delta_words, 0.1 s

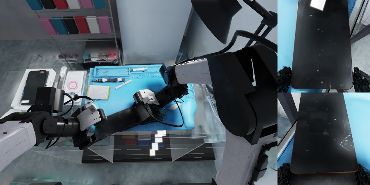R -4 557 218, -76 57 -31, -37 0 93, 78. L -143 536 158, 57 79 22, 40 -4 -91, 73. Camera 572, -1 87 49, 100 1 0

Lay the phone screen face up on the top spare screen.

R right 7 down 29 near 1 tipaway 2 ccw 2 tipright 6 open 1 L left 24 up 22 near 5 tipaway 5 cw 2 tipright 4 close 10
